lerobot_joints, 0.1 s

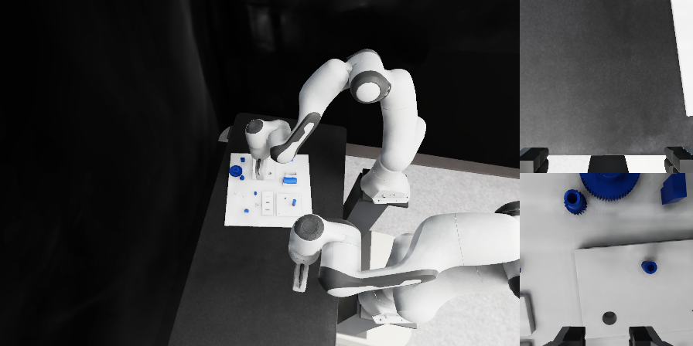R joints -23 27 26 -125 -20 140 59, 522 -215 85, -14 -3 -99, 8 -100 2, 29. L joints 0 -37 1 -159 0 119 46, 324 256 301, -4 0 -100, 0 -100 0, 78. Camera 400 562 1298, 10 -52 -85, -98 -18 0
{"right_j1.pos": -23.4, "right_j2.pos": 27.5, "right_j3.pos": 26.3, "right_j4.pos": -125.4, "right_j5.pos": -20.4, "right_j6.pos": 139.9, "right_j7.pos": 59.0, "right_grip.pos": 37, "left_j1.pos": 0.3, "left_j2.pos": -37.1, "left_j3.pos": 0.7, "left_j4.pos": -158.8, "left_j5.pos": 0.5, "left_j6.pos": 119.2, "left_j7.pos": 45.6, "left_grip.pos": 100}

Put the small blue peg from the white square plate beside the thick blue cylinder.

{"right_j1.pos": -24.3, "right_j2.pos": 29.4, "right_j3.pos": 23.5, "right_j4.pos": -124.0, "right_j5.pos": -21.9, "right_j6.pos": 147.1, "right_j7.pos": 59.9, "right_grip.pos": 39, "left_j1.pos": 0.3, "left_j2.pos": -37.1, "left_j3.pos": 0.7, "left_j4.pos": -158.8, "left_j5.pos": 0.5, "left_j6.pos": 119.2, "left_j7.pos": 45.6, "left_grip.pos": 100}
